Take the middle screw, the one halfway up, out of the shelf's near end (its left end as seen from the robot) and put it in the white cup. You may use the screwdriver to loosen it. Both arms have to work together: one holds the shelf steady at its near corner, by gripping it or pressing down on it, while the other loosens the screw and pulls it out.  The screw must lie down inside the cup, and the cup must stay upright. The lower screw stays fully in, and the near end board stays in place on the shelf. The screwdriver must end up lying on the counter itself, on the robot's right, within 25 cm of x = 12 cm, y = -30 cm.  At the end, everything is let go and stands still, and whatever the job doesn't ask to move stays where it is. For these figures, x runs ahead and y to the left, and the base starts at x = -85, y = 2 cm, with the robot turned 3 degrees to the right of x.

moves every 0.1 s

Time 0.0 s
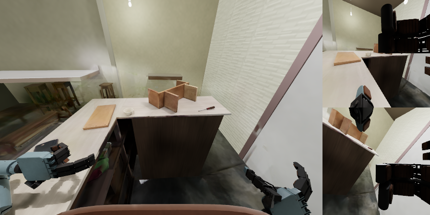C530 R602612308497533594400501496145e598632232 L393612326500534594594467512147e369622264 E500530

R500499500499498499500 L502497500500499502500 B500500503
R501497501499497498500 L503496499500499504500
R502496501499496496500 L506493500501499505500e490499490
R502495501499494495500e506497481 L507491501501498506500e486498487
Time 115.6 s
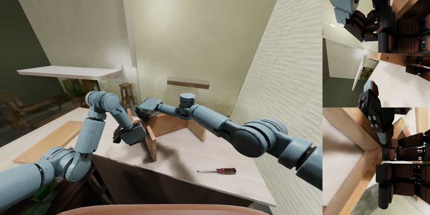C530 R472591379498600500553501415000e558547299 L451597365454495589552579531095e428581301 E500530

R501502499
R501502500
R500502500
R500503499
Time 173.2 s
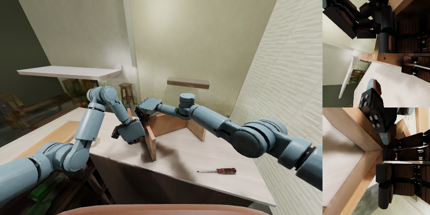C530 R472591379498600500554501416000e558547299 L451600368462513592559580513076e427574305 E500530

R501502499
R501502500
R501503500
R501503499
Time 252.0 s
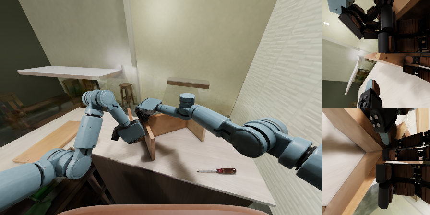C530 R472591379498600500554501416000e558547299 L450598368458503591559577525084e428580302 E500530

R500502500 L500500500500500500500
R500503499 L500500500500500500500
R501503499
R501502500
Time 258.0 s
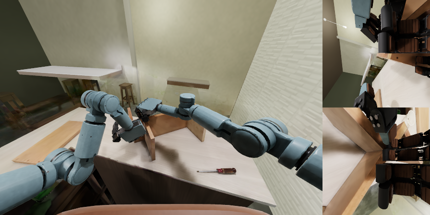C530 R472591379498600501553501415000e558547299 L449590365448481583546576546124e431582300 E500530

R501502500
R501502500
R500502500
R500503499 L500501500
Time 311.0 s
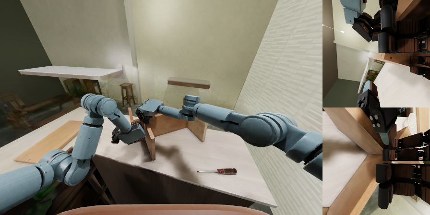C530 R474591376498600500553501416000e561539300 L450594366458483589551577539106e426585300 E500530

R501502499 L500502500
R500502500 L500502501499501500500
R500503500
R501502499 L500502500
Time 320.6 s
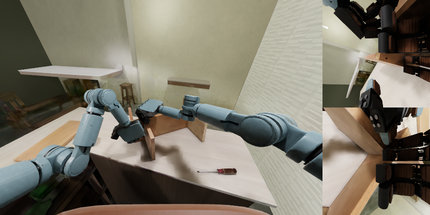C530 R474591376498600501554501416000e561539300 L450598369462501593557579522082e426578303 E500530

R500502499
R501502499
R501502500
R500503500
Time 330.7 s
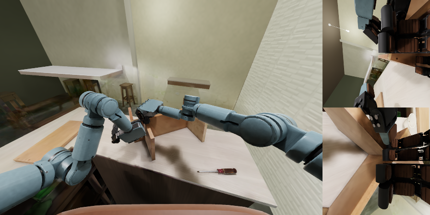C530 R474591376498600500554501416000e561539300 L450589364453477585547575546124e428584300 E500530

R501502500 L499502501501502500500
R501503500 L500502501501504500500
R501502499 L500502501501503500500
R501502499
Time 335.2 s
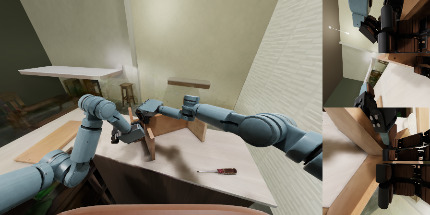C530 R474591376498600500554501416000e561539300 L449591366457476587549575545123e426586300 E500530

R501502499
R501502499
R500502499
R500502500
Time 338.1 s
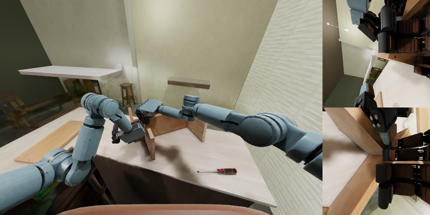C530 R474591376498600500554501416000e561539300 L449591366452478585546576546123e427585300 E500530

R500502500
R501502500
R501502500
R501502499
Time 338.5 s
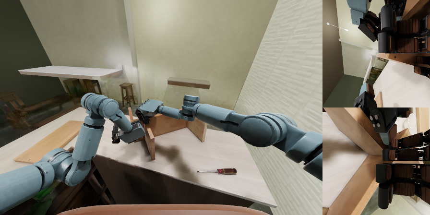C530 R474591376498600500554501416000e561539300 L449591366452478585546576546123e427585300 E500530

R501503499 L500500501
R500503500 L501499501
R500502500
R501502499 L501499501
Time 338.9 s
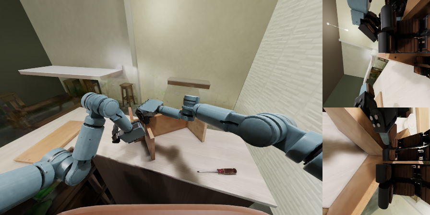C530 R474591376498600500554501416000e561539300 L449591366452478585546576546124e427584300 E500530

R501502499 L501499502
R500502500 L501500502
R500502500
R501502499
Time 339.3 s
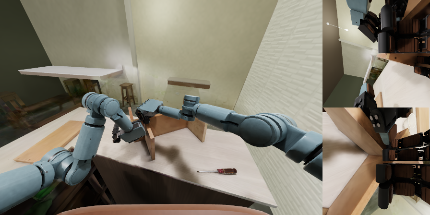C530 R474591376498600500554501416000e561539300 L449591366452478585546576546124e428584300 E500530

R501503499
R501502500
R501502500
R500503499
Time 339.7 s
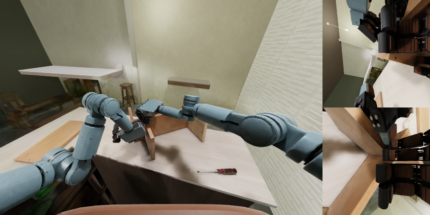C530 R474591376498600500554501416000e561539300 L449591366452478585546576546124e428584300 E500530

R500502499
R501502500
R501502500 L500499500
R501502499 L500498500
R501502499 L500498500
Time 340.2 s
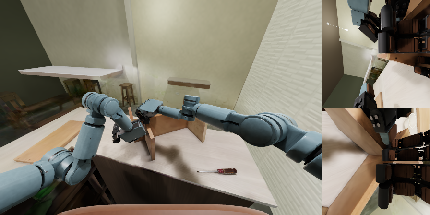C530 R474591376498600501554501416000e561539300 L449590366452478585546576546125e428584300 E500530

R500502499 L499498500
R500503500 L499500500
R500503500 L500502500499500499500
R501502499 L500502500
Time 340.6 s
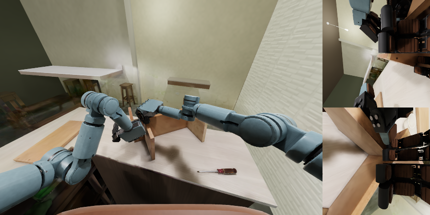C530 R474591376498600500554501416000e561539300 L449590367452478585547576546125e428583300 E500530

R501502499 L500502500499501500494
R500502499 L501502500499501500494
R500502500 L500502500
R501502500 L500502500
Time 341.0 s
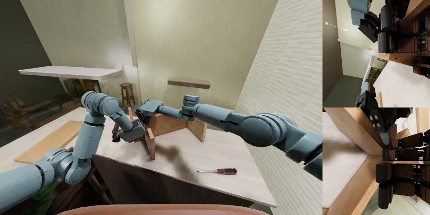C530 R474591376498600500554501416000e561539300 L449591367453479586547576545119e428583300 E500530

R501503500 L500503500499500500500
R500502499 L500502500
R500502499 L500502501499501499495
R501502500 L500502501499501499494
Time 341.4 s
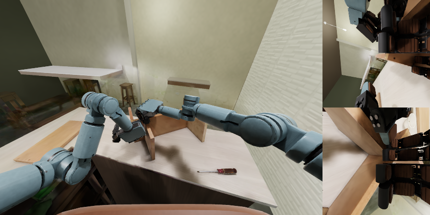C530 R474591376498600500554501416000e561539300 L450592367453481586548576543115e428584300 E500530

R501502500 L500502500
R501502499
R501502499
R500502500
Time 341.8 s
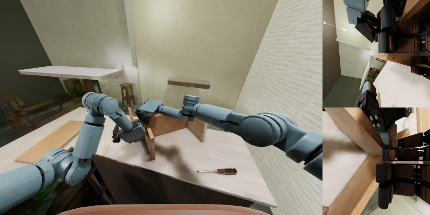C530 R474591376498600500554501416000e561539300 L450592367453481586549576543114e427584300 E500530

R500502500
R501503499
R501503500
hold
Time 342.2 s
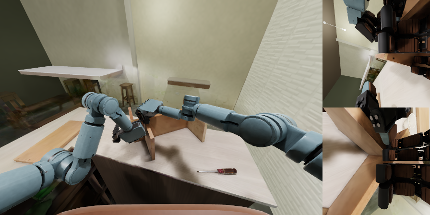C530 R474591376498600500554501416000e561539300 L450592367453481586549576543114e427584300 E500530

R501502499
R501502499
R500502500
hold
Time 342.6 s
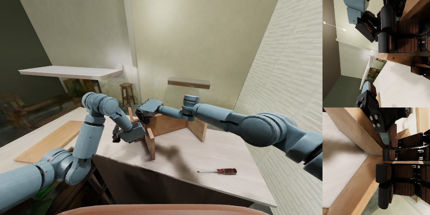C530 R474591376498600500554501416000e561539300 L450592367453481586549576543113e427584300 E500530

R501502499
R501502499
R501502500
R501502500
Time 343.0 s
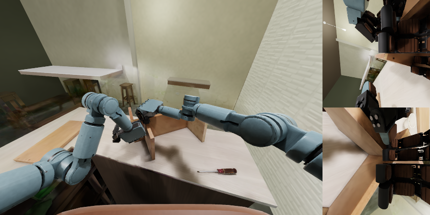C530 R474591376498600500554501416000e561539300 L450592367453481586549576543113e427584300 E500530

R500502499
R500503499
R501503500 L500501499
R501502500
R501502499
R500502499
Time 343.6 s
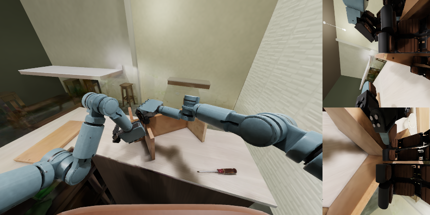C530 R474591376498600500554501416000e561539300 L450592367453481586549576543113e427584300 E500530

R500502499
R501502500
R501502500
R501502500
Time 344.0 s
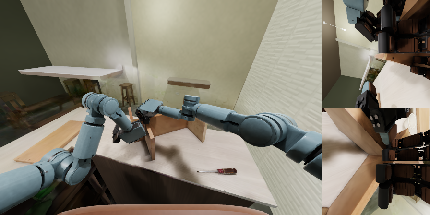C530 R474591376498600500554501416000e561539300 L450592367453481586549576543113e427584300 E500530

R501503499
R500502499
hold
R501502500
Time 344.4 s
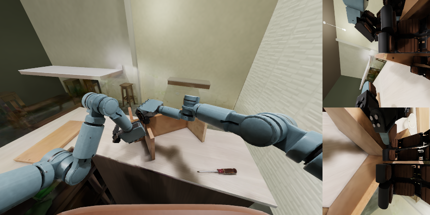C530 R474591376498600500554501416000e561539300 L450592367453481586549576543113e427584300 E500530

R501502500 L500500499
R500502500
R500502500
R501502499
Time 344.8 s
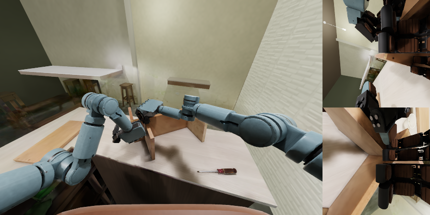C530 R474591376498600500554501416000e561539300 L450592367453481586549576543113e427584300 E500530

R501502499
R501502499
R501502500
R500502500
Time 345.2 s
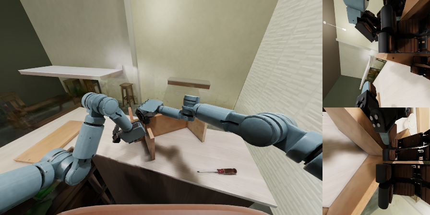C530 R474591376498600500554501416000e561539300 L450592367453481586549576543113e427584300 E500530

R500502499
R501502499
R501502500
R500503500
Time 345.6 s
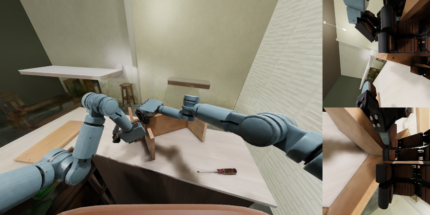C530 R474591376498600500554501416000e561539300 L450592367453481586549576543113e427584300 E500530

R500503500
R501502499
R501502499
R501502500
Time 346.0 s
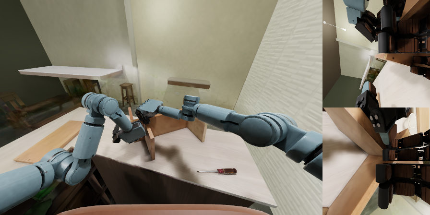C530 R474591376498600500554501416000e561539300 L450592367453481586549576543113e427584300 E500530

R501502500
R500502499
R500502499
R501503500 L499501501
R501503500
R501502499 L499500502
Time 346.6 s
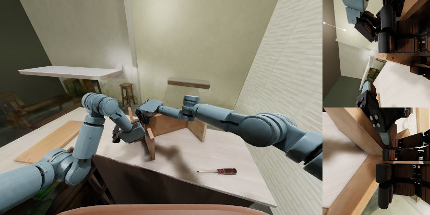C530 R474591375498600500554501416000e561539300 L450593367454481587549576542112e427584300 E500530

R501502499 L499501502
R500502500 L500501501499500500500
R500502500 L500502501
R501502499 L499502501
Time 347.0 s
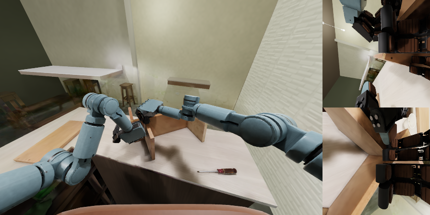C530 R474591376498600500554501416000e561539300 L450593367454482587549577541110e427584300 E500530

R501502500 L500502500499500500496
R500502500 L500502501
R500503499
R501503499 L500502500499500499500
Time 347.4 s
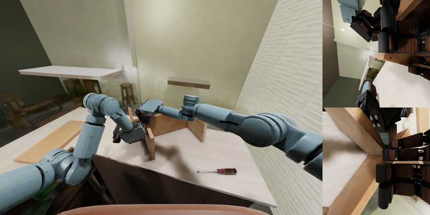C530 R474591376498600501554501416000e561539300 L450594367454483587549577540107e427584300 E500530

R501502499 L500502501
R500502499
R501502500 L500502500499500500496
R501502500 L500503501
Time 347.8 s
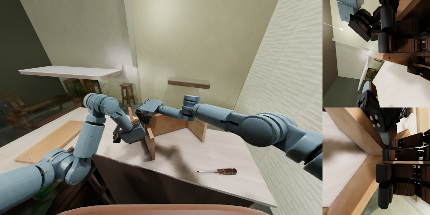C530 R474591376498600500554501416000e561539300 L450595367455485588550577539103e427584300 E500530

R500502499
R500502499
R501502499
R501503499
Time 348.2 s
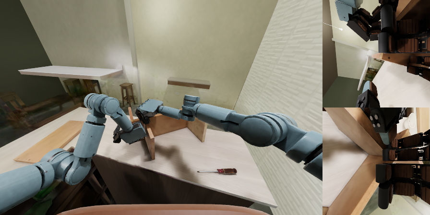C530 R474591376498600501554501416000e561539300 L450595367455485588550577539102e427584300 E500530

R500503500
R500502500
R501502499
R501502499
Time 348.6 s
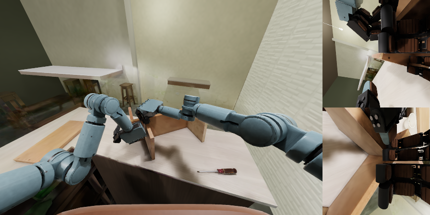C530 R474591376498600501554502416000e561539300 L450595367454485588550577539102e427584300 E500530

R500502499
R500503499
R501503500
R501502500
R501502499 L499501500499500500500
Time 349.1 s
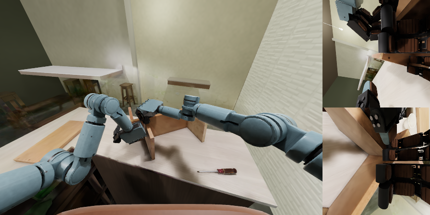C530 R474591376498600501554501416000e561539300 L450595367455485588550577539101e427584300 E500530

R501502499 L499501501498501499500
R500502499 L499501502498501499500
R500503500 L499501502498500499495
R500502500 L500501501497500499495
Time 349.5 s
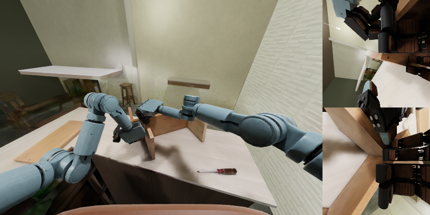C530 R474591376498600500554501416000e561539300 L450596368455489589551578536098e427583301 E500530

R501502499 L500501502497501499500
R501502499 L499501502497501499500
R501502499
R500502499
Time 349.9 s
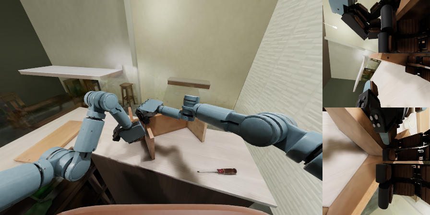C530 R474591376498600501554501416000e561539300 L450596369456492590553579533096e427581302 E500530

R500502500
R501503500
R501503500
hold
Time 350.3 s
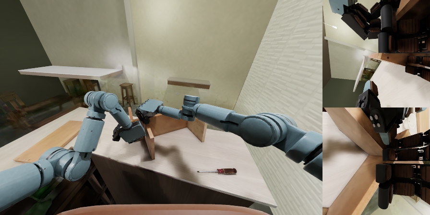C530 R474591376498600500554501416000e561539300 L450596369456492589553579533096e427581302 E500530

R501502499
R501502499
R500502500
R500502500
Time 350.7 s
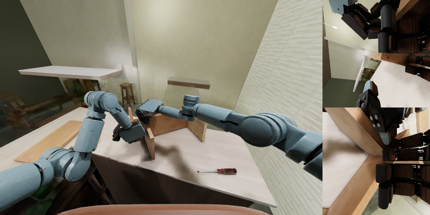C530 R474591376498600500554501416000e561539300 L450596369456492590553579532096e427581302 E500530

R501502500
R501502499
R501502499 L501501501
R501502500 L500501501498501500500
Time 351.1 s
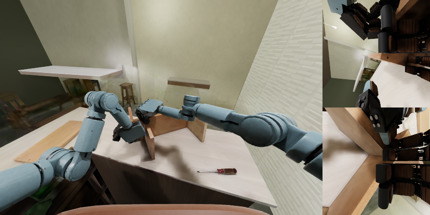C530 R474591376498600501554501416000e561539300 L450596369456493590553579532095e427581302 E500530

R500503500
R500503499 L500501501498500499495
R501502499 L500501502498500499495
R501502500 L500501502498501499500
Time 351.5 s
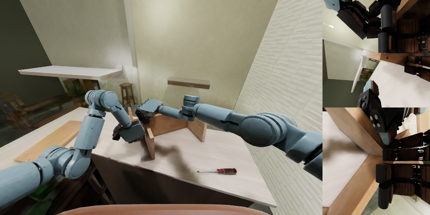C530 R474591376498600500554501416000e561539300 L450597369457496590554579529091e427579302 E500530

R501502500 L501502502497501499500
R501502499 L500502502497500499500
R500502499 L500501502498501499500
R500502500
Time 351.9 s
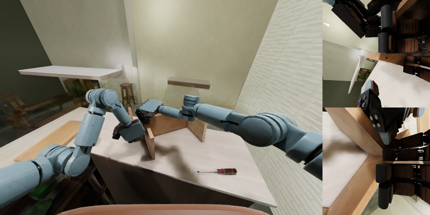C530 R474591376498600500554501416000e561539300 L450598370458500591555580525088e427578303 E500530

R501502500
R501502499
R500502499
R500503500
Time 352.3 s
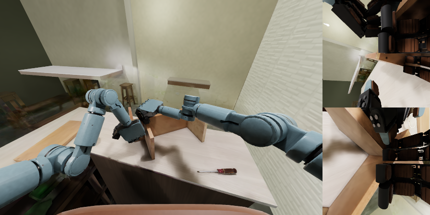C530 R474591376498600500554501416000e561539300 L450598370458500591555580525088e427578303 E500530

R501502500
R501502500
R501502499
R500502499
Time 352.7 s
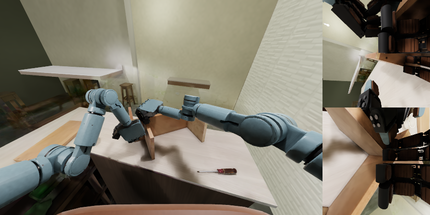C530 R474591376498600501554501416000e561539300 L450598370458500591555580525088e427578303 E500530

R500502499
R501503499
R501503500
hold
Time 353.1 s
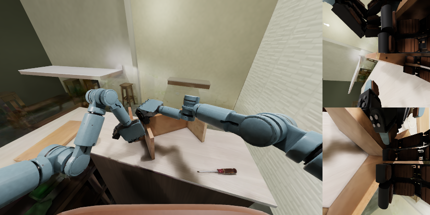C530 R474591376498600500554501416000e561539300 L450598370458500591555580525088e427578303 E500530

R501502499
R501502500
R500502499
R500502499
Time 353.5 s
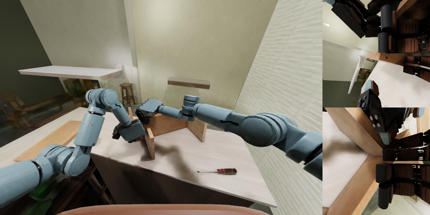C530 R474591376498600500554501416000e561539300 L450598370458500591555580525088e427578303 E500530

R501502500
R501503500 L500500499
R501502500 L499501499500500498500
R501502499 L499501500501500497500
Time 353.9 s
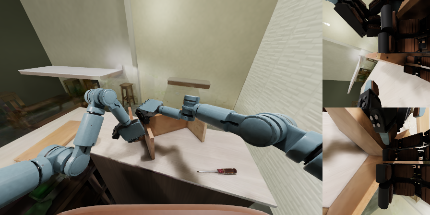C530 R474591376498600500554501416000e561539300 L449597370458501591556579526090e427578303 E500530

R501503499 L499501499
R500502500
hold
R501502499
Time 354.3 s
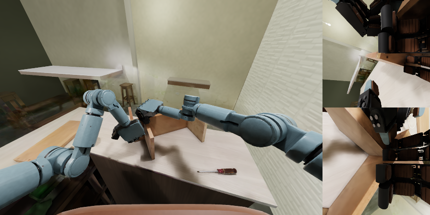C530 R474591376498600500554501416000e561539300 L449598370458500591557578526089e426579303 E500530

R501503500
R500502500
R501502499
R501503499
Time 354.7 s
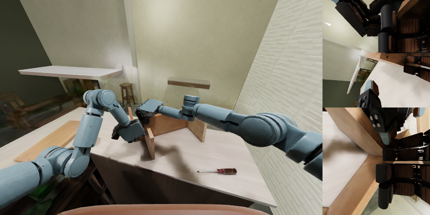C530 R474591376498600501554501416000e561539300 L449598370458500591557578526089e426579303 E500530

R500502499
R501502500
R501502500 L500500500500500499500
R501502500 L500500499501500498500
